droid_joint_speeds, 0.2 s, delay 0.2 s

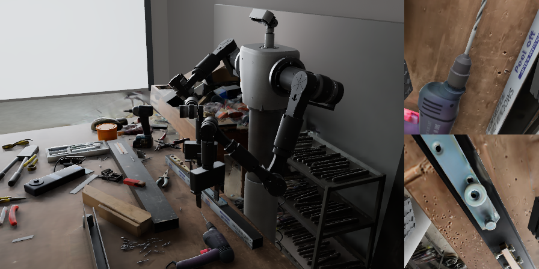R joints -30 114 18 -54 49 95 5, 381 117 108, 1 2 -100, 91 -41 0, 79. L joints -108 -86 112 -116 -14 131 42, 455 399 123, -1 0 -100, -95 -33 1, 80. Camera 944 1678 893, -32 -88 -34, -94 34 0

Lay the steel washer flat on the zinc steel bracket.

done
